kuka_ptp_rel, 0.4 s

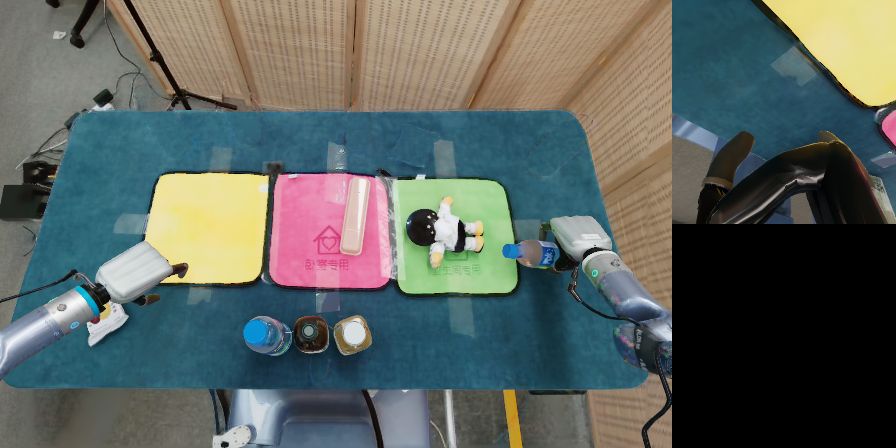R joints 47 -66 -11 -60 -66 28 15, 451 -477 79, -15 38 -91, 99 -2 -17, 58, tips -33 90 119, -45 139 135, -48 85 91, -60 85 75, -70 83 58. L joints -43 -57 13 -79 104 60 -15, 361 314 127, -29 -30 -91, 72 -70 0, 50, tips 32 89 120, 52 131 135, 49 82 87, 57 80 67, 73 82 57. Camera 234 -23 856, 34 1 -94, 1 -100 0

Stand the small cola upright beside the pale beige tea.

R: PTP_REL {A1 -7.26, A2 7.89, A3 4.38, A4 -18.92, A5 -7.54, A6 11.91, A7 12.23}
R: GRIP(11.8)
L: GRIP(57.1)
